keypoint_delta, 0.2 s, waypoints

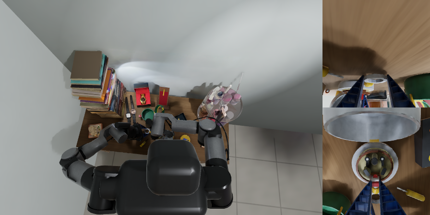R -31 1197 216, -6 100 1, -29 -1 -96, 11. L -93 1222 232, 54 83 17, -31 1 95, 39. Camera 1239, 1 95 32, 100 -1 0

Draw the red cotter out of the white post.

R497500501497500489503500511 L500500500504500488496500512
